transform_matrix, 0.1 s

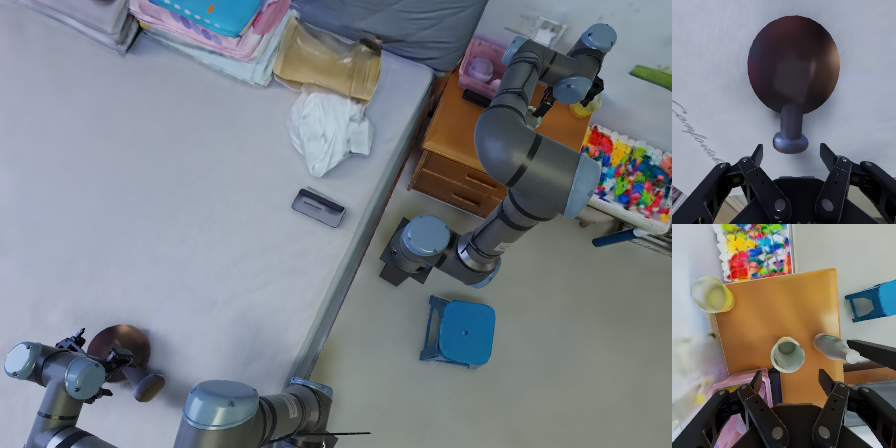R -113 -914 161, 0 0 -100, 0 100 0, 87. L 510 413 126, -31 5 -95, -12 -99 -1, 88. Camera 71 23 1341, 14 -22 -97, -86 -52 0
right matrix: -1.000 0.002 0.001 -0.113 0.002 1.000 -0.004 -0.914 -0.001 -0.004 -1.000 0.161; gripper: 0.087
left matrix: 0.942 -0.123 -0.312 0.510 -0.113 -0.992 0.050 0.413 -0.316 -0.012 -0.949 0.126; gripper: 0.088

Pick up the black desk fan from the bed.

right gripper: 0.088
left matrix: 0.932 -0.134 -0.337 0.514 -0.118 -0.991 0.069 0.409 -0.343 -0.025 -0.939 0.111
